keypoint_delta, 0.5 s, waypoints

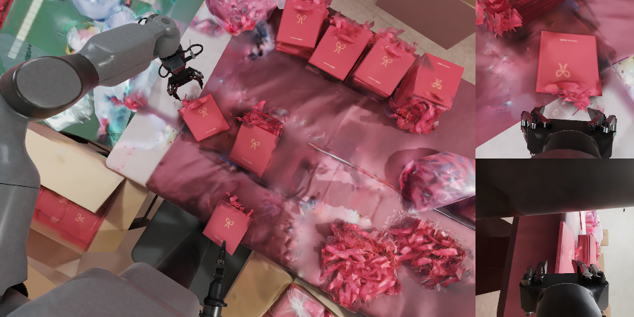R -49 947 -222, 16 33 93, 6 -94 32, 52. L -175 937 329, 13 96 -24, -87 0 -50, 89. Camera 951, 0 100 9, 100 0 0

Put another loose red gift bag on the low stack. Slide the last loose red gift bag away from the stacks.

R501478511504450516498548483 L539503464479503521496502483
